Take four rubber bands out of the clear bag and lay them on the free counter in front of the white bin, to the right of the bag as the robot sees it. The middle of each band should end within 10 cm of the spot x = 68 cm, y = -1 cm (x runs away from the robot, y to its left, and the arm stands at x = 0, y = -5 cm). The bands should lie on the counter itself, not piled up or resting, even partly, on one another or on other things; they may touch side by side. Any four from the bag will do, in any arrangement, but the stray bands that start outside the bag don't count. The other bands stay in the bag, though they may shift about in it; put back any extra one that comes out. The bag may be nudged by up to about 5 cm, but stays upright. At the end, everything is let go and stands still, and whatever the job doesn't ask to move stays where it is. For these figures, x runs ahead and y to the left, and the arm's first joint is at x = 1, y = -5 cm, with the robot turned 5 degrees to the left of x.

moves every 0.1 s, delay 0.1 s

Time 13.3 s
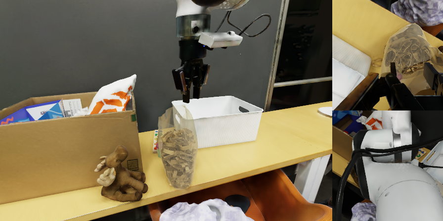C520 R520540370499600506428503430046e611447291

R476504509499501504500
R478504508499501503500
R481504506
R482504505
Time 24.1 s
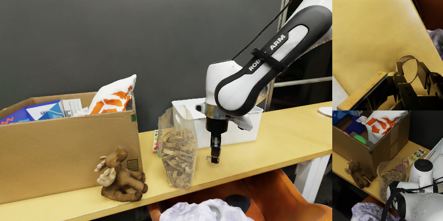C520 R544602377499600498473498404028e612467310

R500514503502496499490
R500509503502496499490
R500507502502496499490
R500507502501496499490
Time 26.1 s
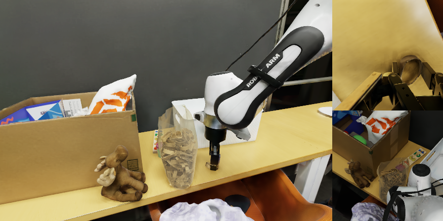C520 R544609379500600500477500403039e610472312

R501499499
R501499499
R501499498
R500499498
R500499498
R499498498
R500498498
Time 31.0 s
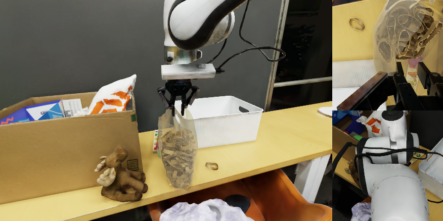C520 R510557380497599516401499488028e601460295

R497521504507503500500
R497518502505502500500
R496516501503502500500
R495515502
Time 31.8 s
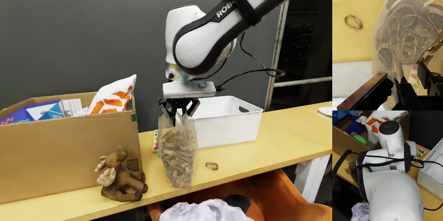C520 R511565381496598520401498489028e599462295

R494515502
R494512503502502499500
R494509503502502499500
R494506503502502499500
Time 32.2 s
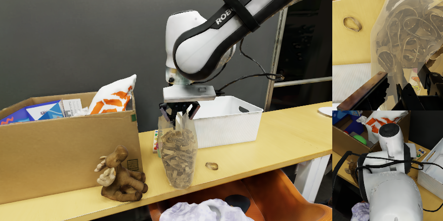C520 R511568380497598519401499489028e599462295

R493504503502502499500
R493504503502502500500
R493504503
R494503503
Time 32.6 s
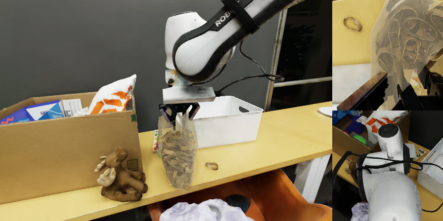C520 R511568380497598520401499490028e598463295

R496502503
R498501503
R500500503
hold
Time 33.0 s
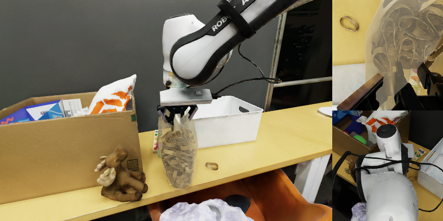C520 R509569381497598521400499490028e597465295

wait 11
R500500498
R500500498
R500500498
R500500498
hold
hold
hold
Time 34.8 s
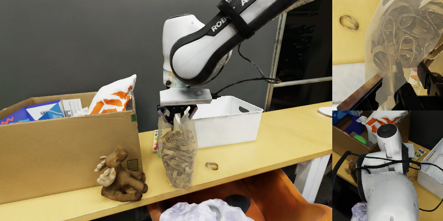C520 R509569381497598521400499491028e597465295

hold
R501501499
R501503498
R502504498500500499500
R502506498
R502506498500500499500
R501507499
R501507499500500499500
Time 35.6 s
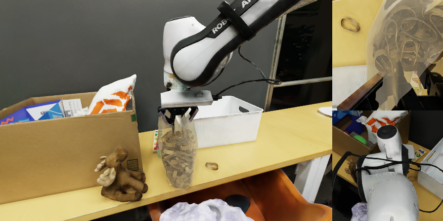C520 R510571381498598520400500491028e597465295

R500508499
R500508500500500499500
R500509500
R499507501
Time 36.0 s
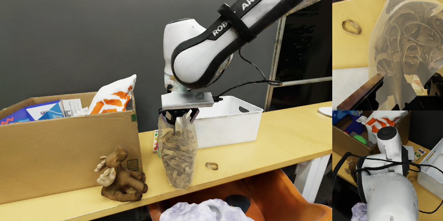C520 R511572380498598520400500491028e597465295

R499505501
R498504502500500499472
R498503502500500499472
R498503502500500499475
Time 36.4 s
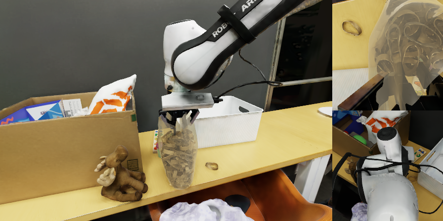C520 R511573380499598520400500491023e597465295

R498503502500500499478
R498498502500500499478
R498493502500500499478
R498482501
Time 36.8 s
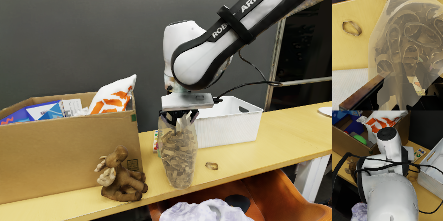C520 R511573380499598519400501491023e597465295

R498473501
R498459498498500500490
R499448495496499501490
R499439492492499502490
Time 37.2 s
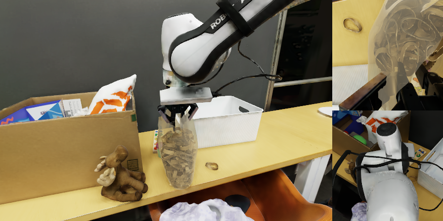C520 R510566381499598519400501490023e598464295

R499435489488500504490
R499440489487500504490
R498446489488500504490
R497465491491500503490
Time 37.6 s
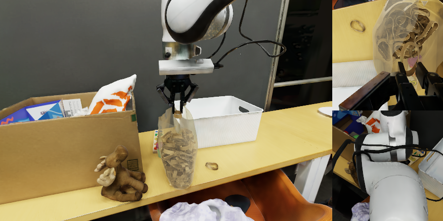C520 R510548379497599510400498491023e601459295

R496481492494499503490
R496493494496499502490
R497498494497500502490
R497498495497500502490
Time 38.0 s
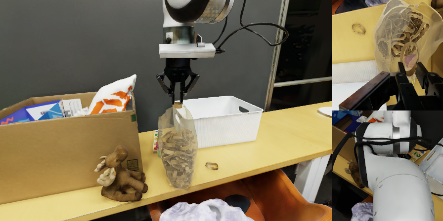C520 R510544378496600507401497490023e602459296

R497498495497500502490
R498498497
R499498498
R500498500
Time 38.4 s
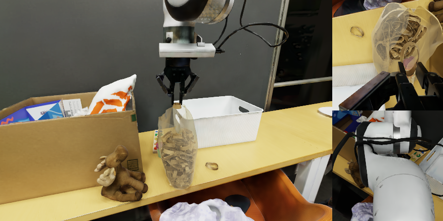C520 R510544377495600505401495490023e602459296

R500498500
hold
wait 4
R513499506501499499490
R525498513502498499490
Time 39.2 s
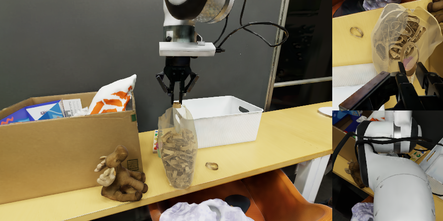C520 R510543377495600504401495490023e603458296

R538499519503497499490
R547500522504497499490
R550501522505497500490
R549508520506496500490
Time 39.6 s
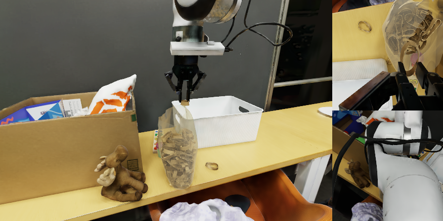C520 R519543384495600505401495487023e606456297

R548516517507495499490
R546522515507495499490
R535518509506496499490
R530524508506496499490
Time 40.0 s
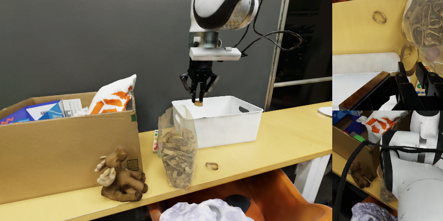C520 R531548390494600508401495484023e611452298

R526530507507496499490
R526537508508495498490
R522530506507496498490
R518534506506496498490
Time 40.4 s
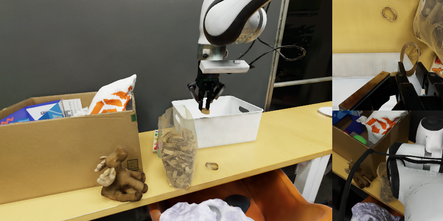C520 R537557392494599510402496480023e613452299

R514538507506496499490
R513545509507495499490
R511539508506496499490
R510541508506496499490
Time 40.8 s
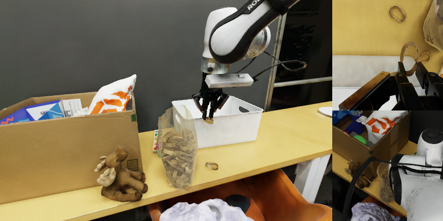C520 R540568393494599513403497477023e612454301

R509542509507496499490
R510546509507495499490
R509537508506496499490
R508540507506496499490
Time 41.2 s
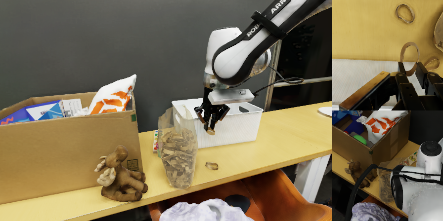C520 R542580394494599515403498475023e611458303

R507541508506497500490
R506541507506497500490
R506543506505497500490
R505541506504497499490
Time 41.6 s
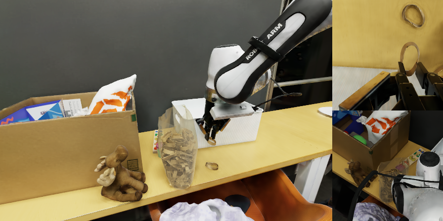C520 R544591394494598517404499473023e609464306

R504535507504498499490
R501529509504498500490
R499524510505498500490
R499520510505498500490
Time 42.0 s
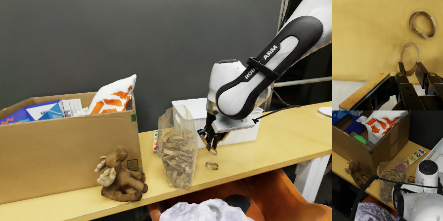C520 R545600394494599516404499473023e607469308

R499517509504498500490
R499512509504498500490
R499510509504498500490
R499510509504498500490
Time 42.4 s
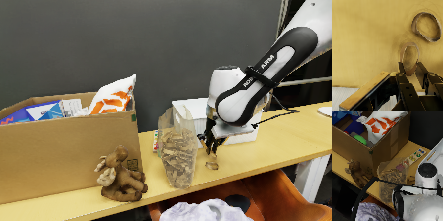C520 R545604394495599516404499473023e607472309

R499511508504498500490
R499510508504498500490
R499509508505498500490
R499508508505498500490
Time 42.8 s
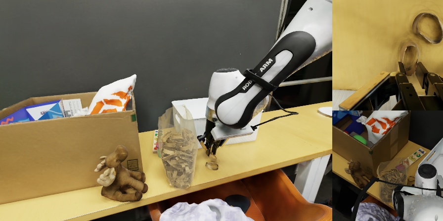C520 R545606394495599516404499473023e606473309

R500507508504499500490
R500506508504499500490
R500504508504499500514
R500503507504499500511
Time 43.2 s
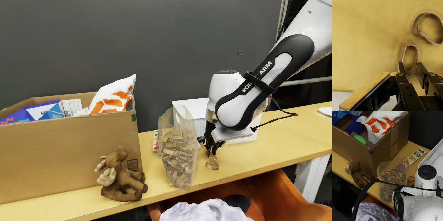C520 R545607394494599516404499473023e606474310

R500503507504499500511
R500503507504499500500
R500503506504499500500
R500503503
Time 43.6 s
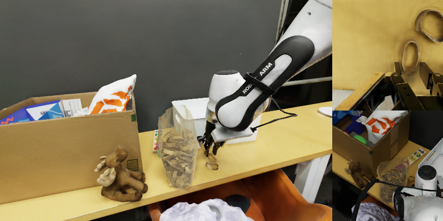C520 R545607396494598518404499472034e606475310

R499502501
hold
R499499499
R499498499
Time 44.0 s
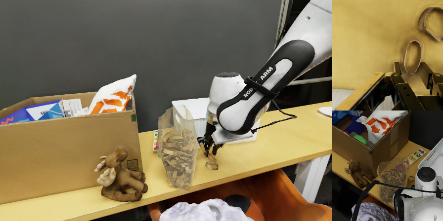C520 R545608396494598520404500471034e606475310

R500498499
hold
hold
hold
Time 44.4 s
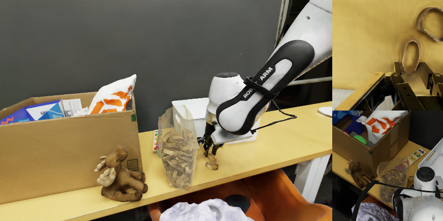C520 R544607396494598521404500472034e606475309

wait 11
R501492499
R501483499
R501466498
R502452497
R503437494497500498500
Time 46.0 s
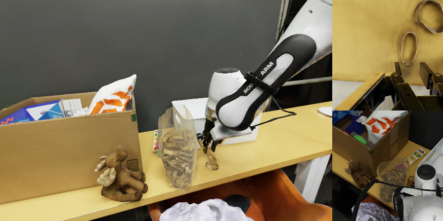C520 R543601398493597522404499472034e607471308

R504427492495500498500
R504421489494501498500
R503420488493501498500
R503421487492501499486
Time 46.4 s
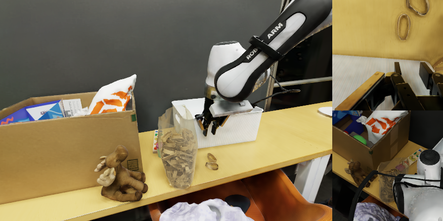C520 R543578399496598521404501474034e610460304

R501424487491501499486
R495426484490501500488
R487428483490501500500
R471438475489501500500
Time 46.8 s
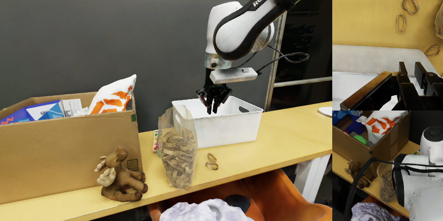C520 R544554395499599515403502477020e614450298

R458449468489501500500
R451471465490501501500
R448489465492502501500
R450501467493502500500
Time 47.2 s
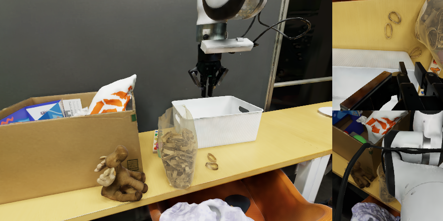C520 R534540386500600508403501478020e613447295

R462507479494502500500
R463515481494502501500
R463520482494502501500
R461524478493502501500
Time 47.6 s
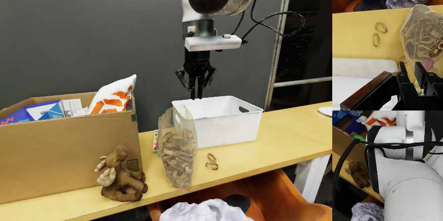C520 R524542378501600505402502479020e609450294

R467535481494501501500
R475543486496501502500
R483542493497501502500
R488541499498501503500
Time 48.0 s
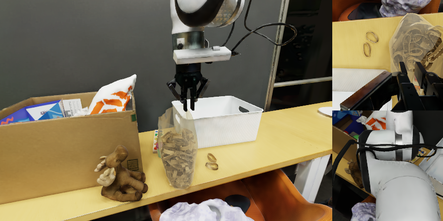C520 R519551373502600502402503480020e605454295

R491538501498501503500
R493534500498500503500
R494525500498500503500
R494521501499500503500
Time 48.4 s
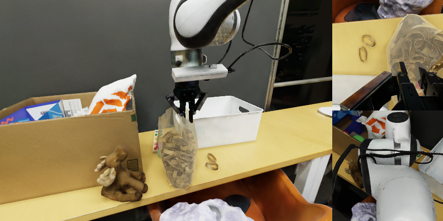C520 R518560372502600502402502480020e603458296

R494518501499500503500
R494518501499501503500
R495518501499501503500
R495517502499501503500
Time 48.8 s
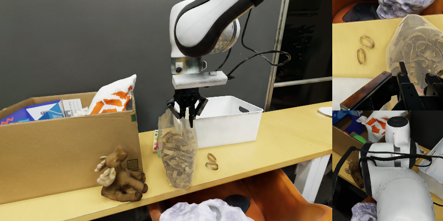C520 R518564372502600502402502480020e603459297

R495516502499500503500
R495516502499500503500
R495516502
R494513501
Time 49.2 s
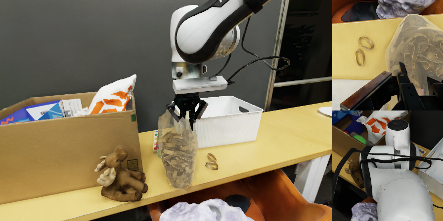C520 R518567372501600502402502480020e602460297

R494510501
R494508501
R494507502
R494507502
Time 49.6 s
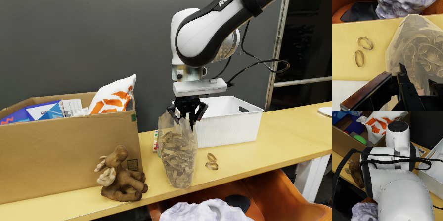C520 R518568372501600502402501480020e602460297

R495506501
R496505501
R497502501
R497500501
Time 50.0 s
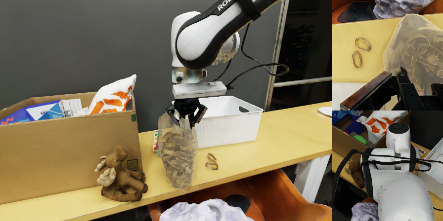C520 R517570372499600501402500481020e602461298

R498498501
R498498501
hold
hold
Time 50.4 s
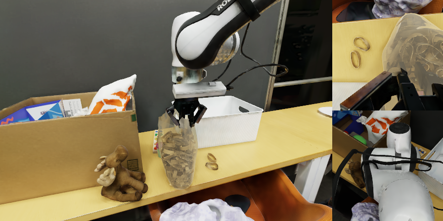C520 R517569373499600501402499480020e602461298

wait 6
R501501498
R502503498499500499500
R502505497
R503507497498500498500
R503507497
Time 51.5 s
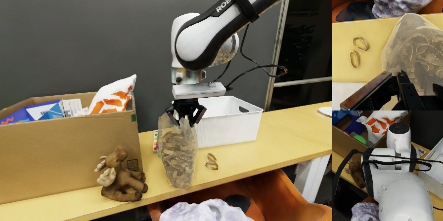C520 R517571372499600501402499480020e602462298

R503507498
R502506498
R503506498
R502505498499500499500
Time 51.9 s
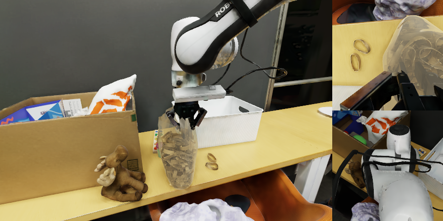C520 R517573372500600500402500480020e601463298

R502505498
R502503498
hold
R501500499499500500481
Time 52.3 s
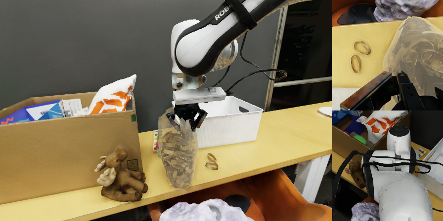C520 R518574372501600499402501480020e601463299

R500499500500500500481
R500499500500500500483
R500498500500500500486
R500494499500500499486
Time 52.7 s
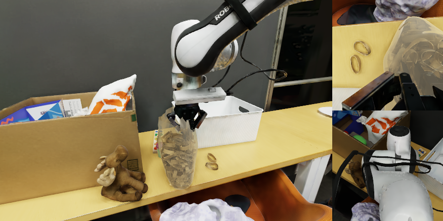C520 R518574372500600499402500480014e601463299

R501489499500500499486
R500480500
R500471500
R499458500501500500490
R497448500502500501490
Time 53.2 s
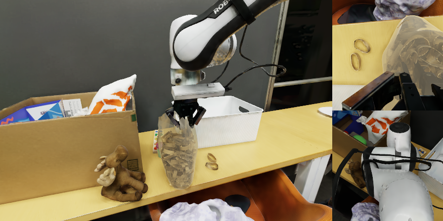C520 R516568373500600499402500480014e602462298

R495441500503500503490
R493438499503501503490
R493443499503501503490
R494449499503501503490
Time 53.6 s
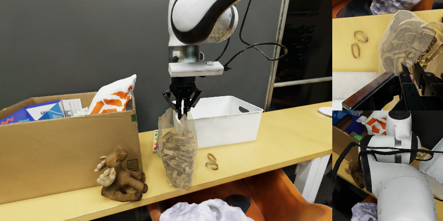C520 R513552374496600503402497479014e604457296

R497467498
R500483496
R502494495
R503499495
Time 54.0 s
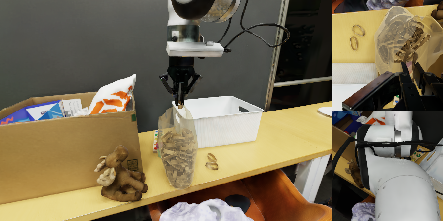C520 R512543375494600504402495479014e605454295

R503500496
R503500496
R503499496
R502499496
R503499497
R503499498
R503498499
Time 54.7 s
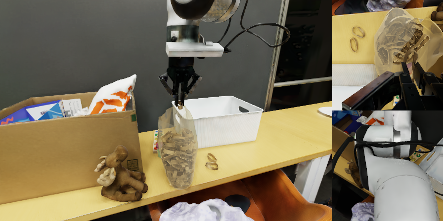C520 R512544373494600504402495480014e605454294

R503498500
R502498501
hold
hold
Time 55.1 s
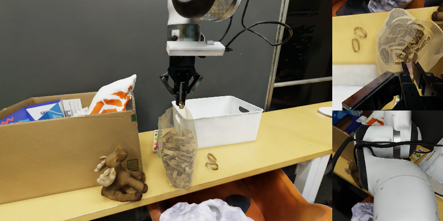C520 R513543373495600504402496480014e605453294

hold
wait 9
R513500505
R527499510500501499490
R540500513
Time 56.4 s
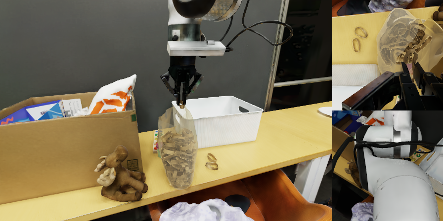C520 R515544374496600505402497481014e606452294

R547500515499501500490
R551501514
R538500507
R535507504498499501490
